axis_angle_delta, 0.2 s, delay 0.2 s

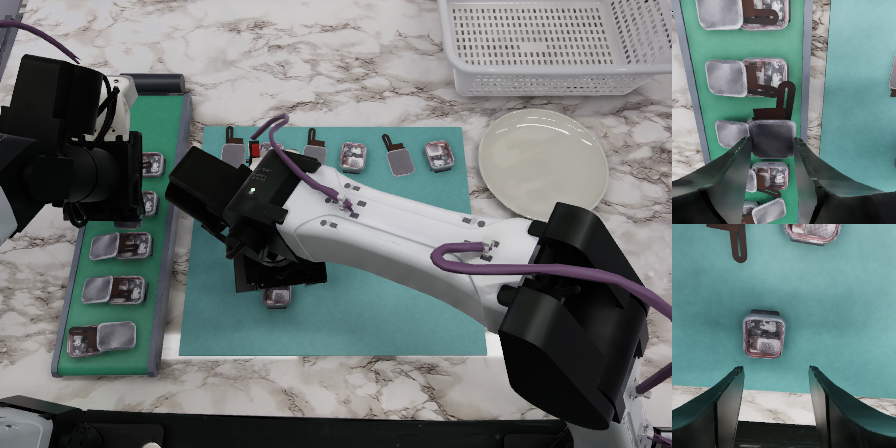R 212 67 62, 26 3 -97, 16 -99 1, 51. L 286 264 106, 46 1 -89, 1 -100 0, 34. Camera 7 3 704, 40 0 -92, 2 -100 1

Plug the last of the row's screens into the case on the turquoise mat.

right position: 1.5 -4.6 3.5; rotation: 0.38 -0.26 0.89 16.2; gripper: 6.0
left rotation: 0.28 0.75 0.60 0.1; gripper: 2.3
